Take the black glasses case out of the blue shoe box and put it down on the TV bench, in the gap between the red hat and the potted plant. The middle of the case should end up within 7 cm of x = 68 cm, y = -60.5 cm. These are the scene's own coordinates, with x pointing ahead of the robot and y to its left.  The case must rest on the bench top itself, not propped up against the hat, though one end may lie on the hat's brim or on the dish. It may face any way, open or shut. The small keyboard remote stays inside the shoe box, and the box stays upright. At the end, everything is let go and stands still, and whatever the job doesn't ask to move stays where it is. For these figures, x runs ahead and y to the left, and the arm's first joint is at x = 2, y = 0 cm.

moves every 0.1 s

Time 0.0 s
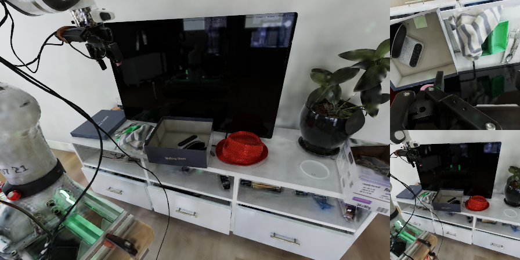C533 R415547435506598518412497547087e368461312

R513511499500501500500
R525522497500503500500
R544537496500506499500
R558548494500507499500
R566554494499509498491
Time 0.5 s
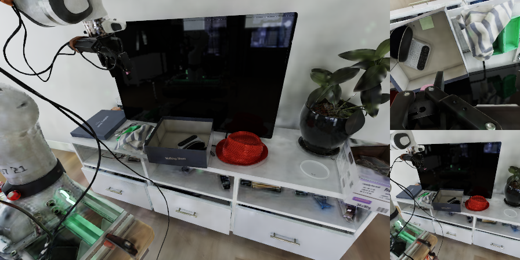C533 R425556433507598518415496553086e371459318

R569557494499510498491
R569557495499511498489
R568558496499511498500
R567559497498512499492
R567560497498512499495
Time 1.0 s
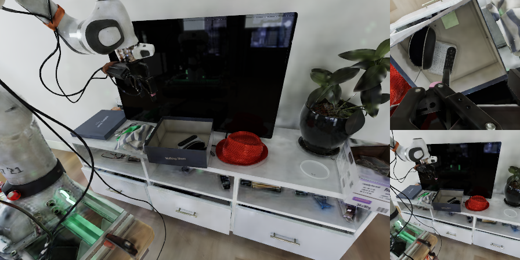C533 R448578429511598515424498565071e382454337

R566561500498513498492
R566563503499513498495
R563566505499512498492
R560568506499511499495
R554566508499509499495
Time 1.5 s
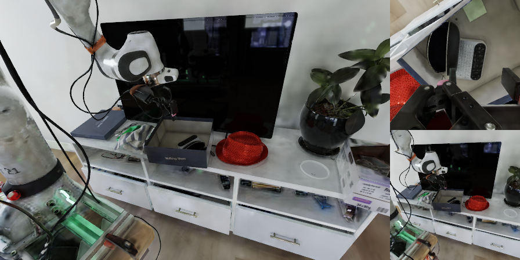C533 R468600428514598512435500576059e401458359

R550564509499507499500
R542559510500505499500
R537554510500503499500
R531546509
R526539509
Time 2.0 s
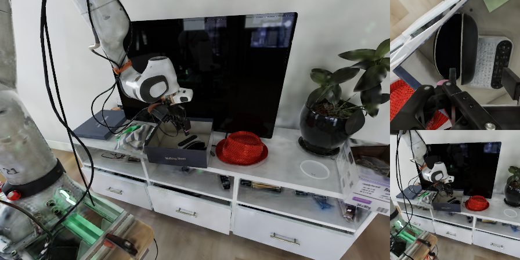C533 R480621429514598510438501579060e418469375

R520525509
R514513508
R510504507
R507499505
R506497504
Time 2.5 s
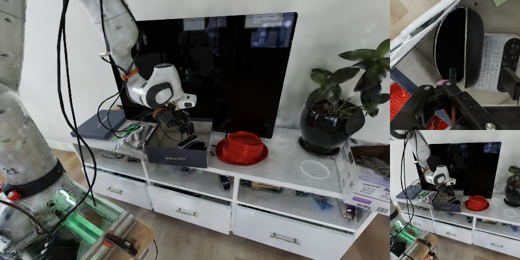C533 R483626430515598510439501579060e422474379

R505498503
R504498503
R503499502
hold
hold
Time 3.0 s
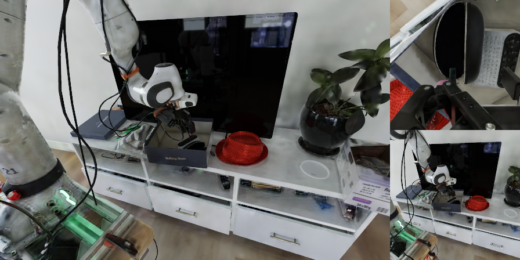C533 R484625431515598511439501579060e423474378

hold
hold
R501515502
R502529504
R504541506
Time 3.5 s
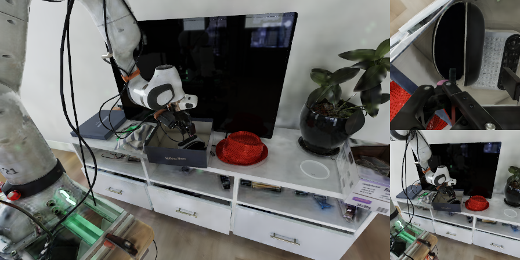C533 R484629431515598511438501579060e424476380

R506549507
R507547508
R508542508
R508532507
R507524507
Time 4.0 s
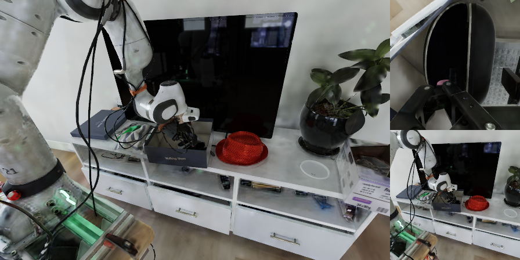C533 R486644433515598511438501578060e431487387

R505514505501501500460
R504506504501501500460
R503501502501501500460
R502499501500501500460
R501499501500501500463
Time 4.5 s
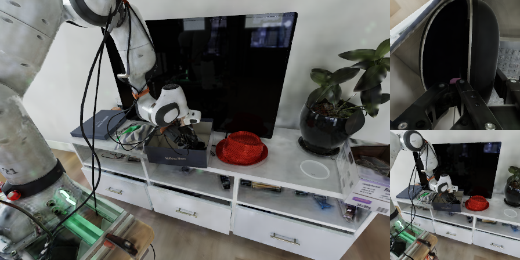C533 R487647434515598511438500579035e433491388

R500499501500501500465
R500499500500501500465
R500499500500501500465
hold
hold
hold
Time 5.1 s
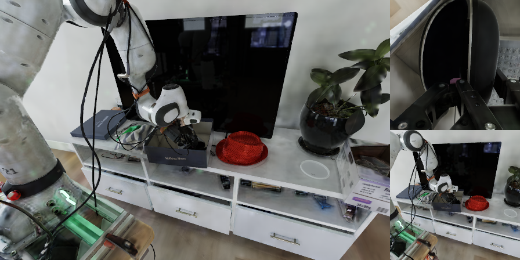C533 R487647434515598512439500579035e433490388

hold
R497493504
R495486507
R491470512
R488456516
R487439512
R487427505
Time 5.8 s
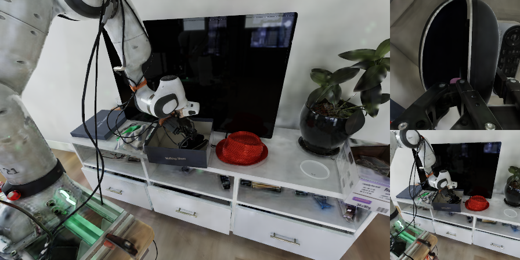C533 R486637441516598514438499578035e428485387

R489423495
R490423487497502501490
R491431484497502501490
R490438484498502501490
R490459485
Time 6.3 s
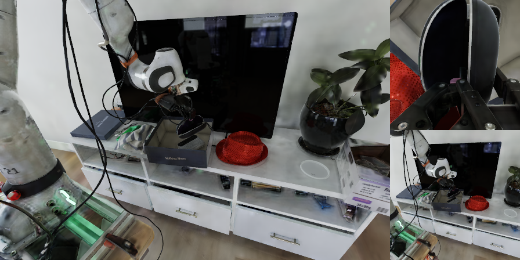C533 R486612443516598513438499578035e417470377

R490477486
R491491486
R492498488497501501490
R494500489
R495498491
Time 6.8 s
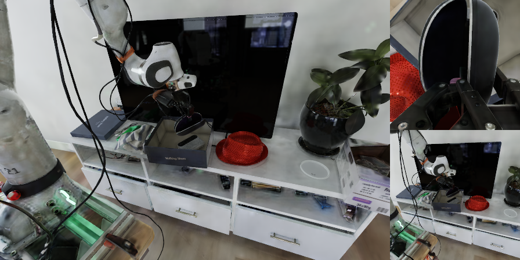C533 R484609441515598513438500579035e414467374

R496497493
R497496495
R498496496
R500497498
hold
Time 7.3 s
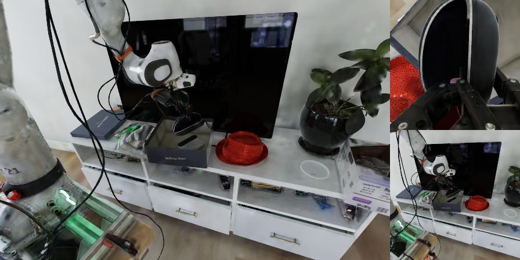C533 R483608439515598511439500579035e413466373

hold
hold
R500502500
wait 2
R501501501
R501501501
R501501501
R501501501
R519501496
R536501491501500499490
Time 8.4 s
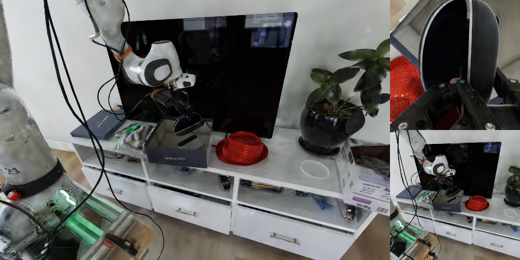C533 R484607438516598511439501579035e414467373

R559501486501500498490
R575503482502500498490
R582505482502500497490
R583507484502500497490
R581508487502500497490
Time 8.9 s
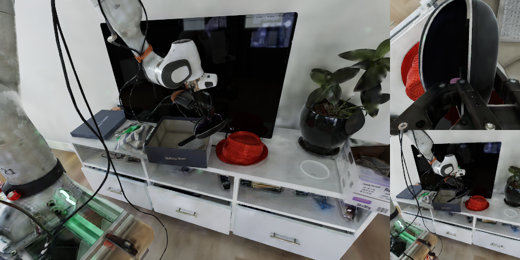C533 R510606429521597511442503581035e423471372

R580508490503499497490
R580508491503499497490
R581508491503499497490
R582508490504500497490
R582508490504500497490
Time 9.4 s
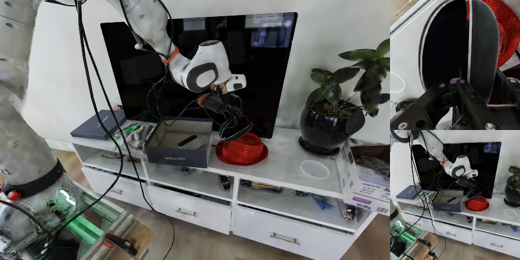C533 R539606421528595512444506582035e435480371

R583509490504499497490
R584509490504499497490
R584515491504499498490
R584521492504499498490
R579537495505499498490
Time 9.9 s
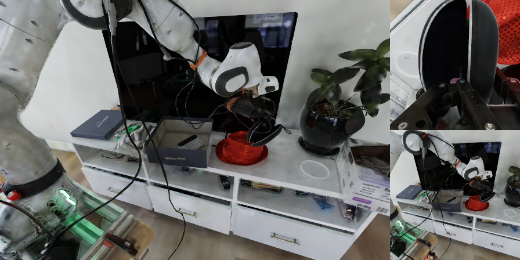C533 R566607413532594512445508583035e448494369

R574551497505499498490
R560565502505498498490
R550573505504498499490
R537571509504498499490
R528566510504498499490
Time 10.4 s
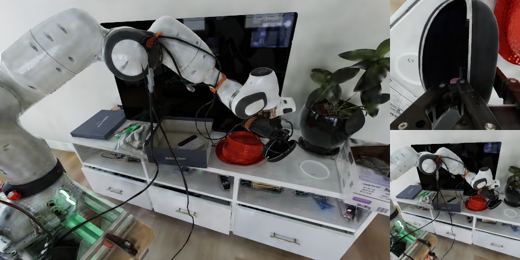C533 R582629411533594513446508584035e459520368

R522554510505498499490
R518545508504498499490
R516534507504499499490
R514526505504499499490
R511517504504499499490
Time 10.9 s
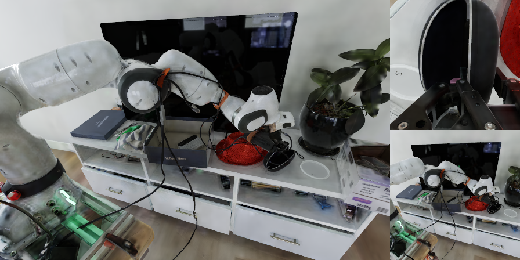C533 R586643413533593513445508583035e461538369

R509510503504499499490
R507506502504499500490
R505504501504499500490
R504503500504499501490
R503504500503499501490
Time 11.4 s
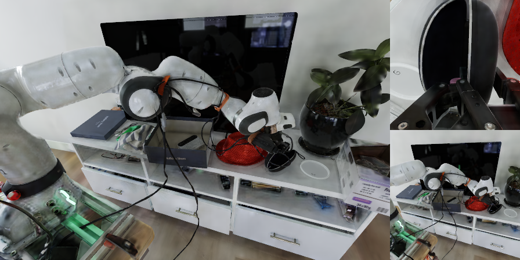C533 R587644413534593515445507583035e461543368

R502504499503499501490
R502504500
R501503501
hold
hold
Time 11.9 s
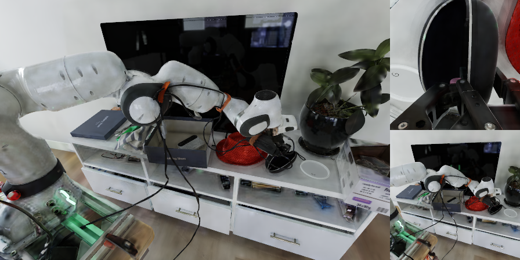C533 R588645413533593517444505583034e461546367

hold
hold
hold
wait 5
R498500500499500500519
R498500500499500500519
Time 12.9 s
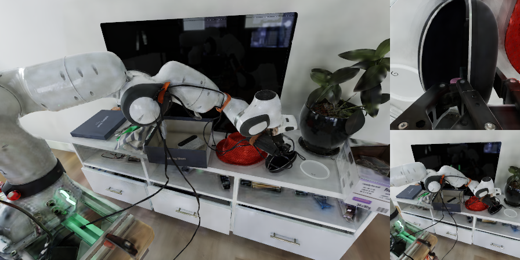C533 R588645413533593517444505583037e461546367

R499500500499500500519
R499500499499500500512
R499500497
R500500497
R500500497
R500499497
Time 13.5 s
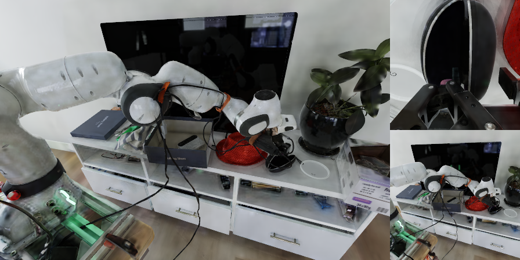C533 R588645414533593517444505583053e461546367

R500499497
hold
hold
hold
R496487499
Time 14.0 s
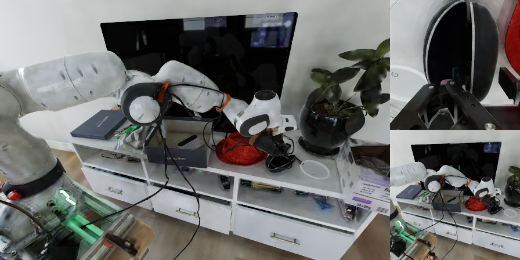C533 R588645413533593517444505583053e461544367

R492477497
R487461494
R482448492
R478441491
R475439490
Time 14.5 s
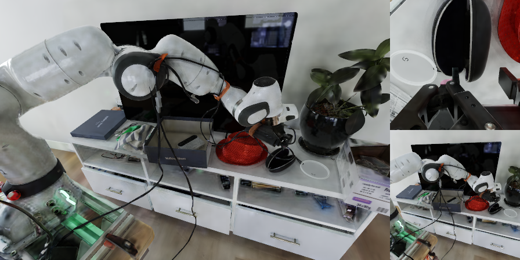C533 R586630412535592516445506583053e460527367

R475444490
R477450491
R482469494
R487485497
R492497499
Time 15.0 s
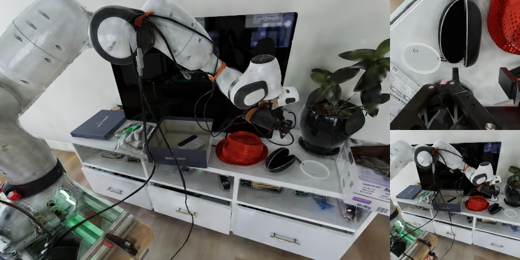C533 R580615409533593515445506583053e457508366

R496503501
R500503502
R502501503
R503498504
R503498504
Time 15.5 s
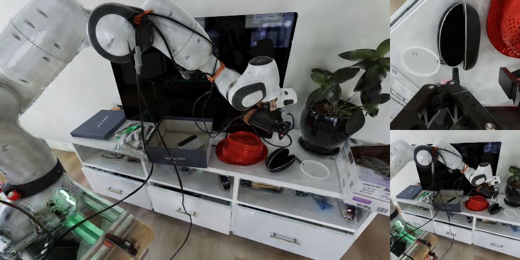C533 R579616408533593515445506583053e456507366

R503498504
R502499503
R502499502
R503499501
R503499501
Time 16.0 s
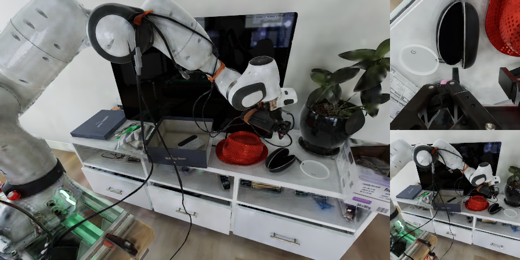C533 R579615409533593516444505583053e456507366

R502500501
hold
hold
R500502500
R500502500
R500502500
R500502500
R500502500
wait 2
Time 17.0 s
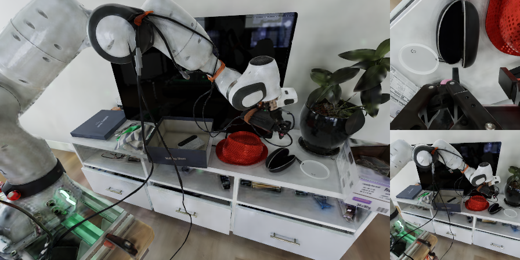C533 R580616409534593517444505583053e457507366

hold
hold
hold
hold
hold
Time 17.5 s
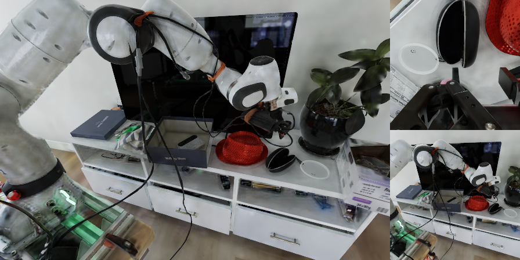C533 R580616409533593517444505583053e457507366

hold
hold
hold
hold
hold
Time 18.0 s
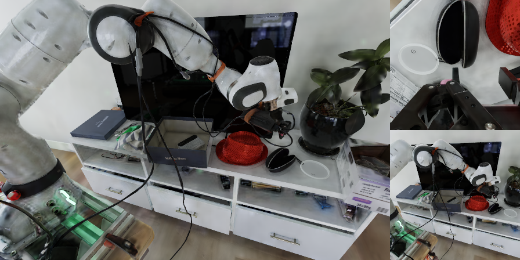C533 R580616409533593517444505583053e457507366

hold
hold
hold
hold
hold
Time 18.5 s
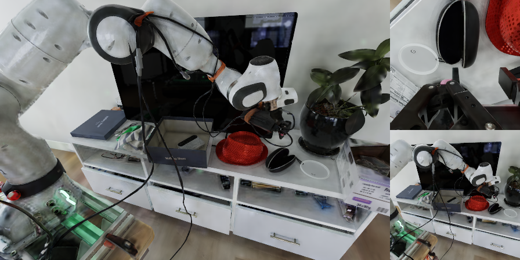C533 R580616409533593517444505583053e457507366

done
